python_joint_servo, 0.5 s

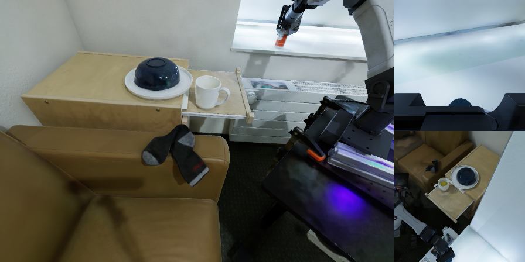R joints -40 148 122 -9 17 12, 480 -457 105, 41 -73 -55, -87 -49 -1, 46. Camera 92 573 390, 46 -51 -72, -70 -71 6
arm.servo_j([-0.699, 2.583, 2.132, -0.160, 0.296, 0.209])
arm.gripper.move(0.046)

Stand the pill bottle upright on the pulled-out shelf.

arm.servo_j([-0.657, 2.191, 1.624, 0.005, 0.087, 0.050])
arm.gripper.move(0.002)
